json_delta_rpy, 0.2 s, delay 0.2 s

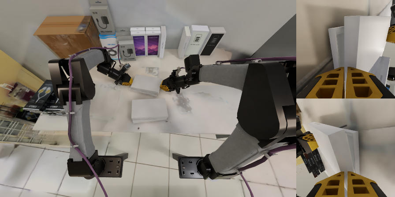R 388 -66 53, 14 79 -59, -34 -52 -78, 0. L 429 118 28, -19 -82 -55, -14 -53 84, 0. Camera 84 3 525, 43 2 -90, 1 -100 -2

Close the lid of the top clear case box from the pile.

{"right": {"position": {"x": -3.3, "y": -2.9, "z": -9.1}, "rotation": {"roll": -0.3, "pitch": 0.6, "yaw": -0.2}}, "left": {"position": {"x": 5.1, "y": 10.6, "z": -3.0}, "rotation": {"roll": 0.5, "pitch": -0.8, "yaw": 1.1}}}
